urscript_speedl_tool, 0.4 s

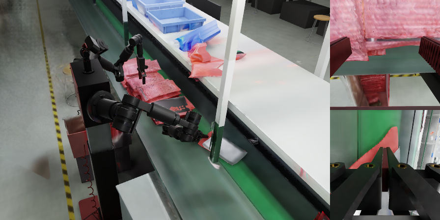R 284 1285 1555, 77 45 46, 39 -89 23, 0. L -182 1127 2048, 2 100 -2, 36 -3 -93, 86. Camera 1303, 0 56 83, 100 0 0

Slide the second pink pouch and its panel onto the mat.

speedl(in_tool([0.054, -0.004, -0.008, 0.00, 0.00, 0.00]), a=5) # right
rq_move(255) # right
speedl(in_tool([0.000, 0.000, 0.000, 0.00, 0.00, 0.00]), a=5) # left
rq_move(0) # left
